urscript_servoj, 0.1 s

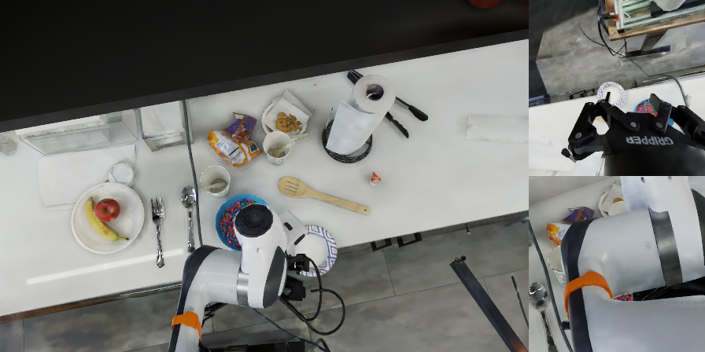R joints -12 -17 -9 -136 -16 111 -5, 365 -197 234, -22 -15 -96, 14 97 -18, 87. Camera 322 -159 1265, 27 -2 -96, -8 -100 0
servoj([-0.2148, -0.2944, -0.1495, -2.3790, -0.2759, 1.9336, -0.0809])
rq_move(2)

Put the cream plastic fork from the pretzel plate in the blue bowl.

servoj([-0.2252, -0.1839, -0.1718, -2.2682, -0.1941, 1.9750, -0.0058])
rq_move(0)
